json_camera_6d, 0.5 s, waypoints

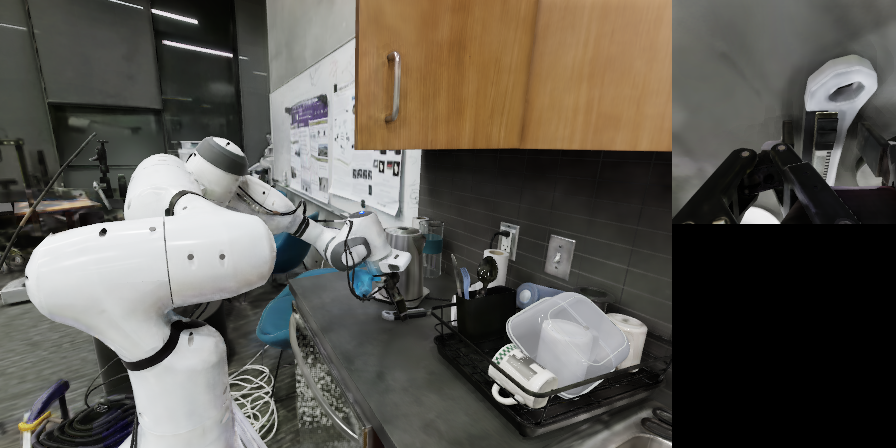R 198 271 992, 38 88 29, -17 -24 96, 51. Camera 519, -1 -97 -24
{"arm": {"position": [0.198, 0.271, 0.992], "rotation": [-0.908, 0.415, -0.054, -0.166, -0.240, 0.957], "gripper": 0.051}}

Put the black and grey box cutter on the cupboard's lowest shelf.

{"arm": {"position": [0.197, 0.271, 0.989], "rotation": [-0.910, 0.410, -0.055, -0.165, -0.237, 0.958], "gripper": 0.051}}
